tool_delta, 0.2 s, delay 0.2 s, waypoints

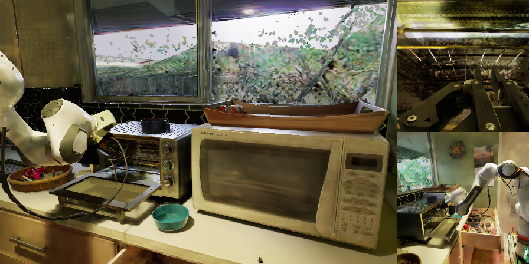R -295 253 942, 30 58 76, -93 -1 37, 17. Camera 438, 0 19 98, 100 1 0

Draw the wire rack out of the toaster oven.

R503499516501499500499
